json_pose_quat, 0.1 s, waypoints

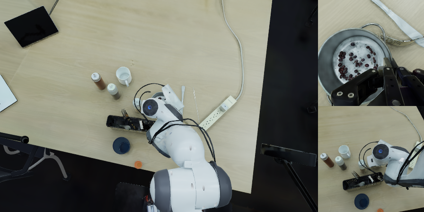R 593 126 54, 24 -20 -95, -72 -69 -4, 5. Camera 286 120 1284, 25 4 -97, 16 -99 0
{"arm": {"position": [0.593, 0.126, 0.054], "rotation": [0.043, 0.906, -0.392, 0.153], "gripper": 0.005}}

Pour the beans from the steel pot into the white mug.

{"arm": {"position": [0.601, 0.138, 0.104], "rotation": [0.049, 0.888, -0.438, 0.128], "gripper": 0.000}}
